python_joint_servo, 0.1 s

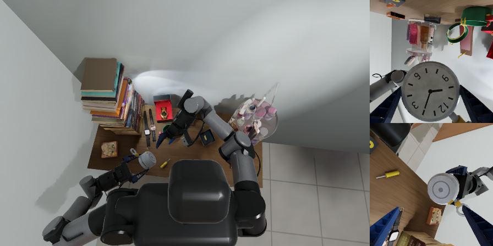R joints -69 -19 43 -60 -102 94 102, 292 108 234, -56 54 -63, -36 53 77, 100. L joints 28 61 -18 -95 166 63 41, 202 218 181, 47 -88 -11, 86 48 -18, 86. Camera 70 10 1239, 32 -1 -95, 1 -100 1
right.servo_j([-1.200, -0.323, 0.750, -1.051, -1.789, 1.647, 1.775])
right.gripper.move(0.100)
left.servo_j([0.485, 1.058, -0.312, -1.660, 2.897, 1.099, 0.722])
left.gripper.move(0.086)

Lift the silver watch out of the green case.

right.servo_j([-1.111, -0.339, 0.745, -1.040, -1.889, 1.561, 1.888])
right.gripper.move(0.101)
left.servo_j([0.414, 1.007, -0.365, -1.655, 2.948, 1.089, 0.421])
left.gripper.move(0.074)
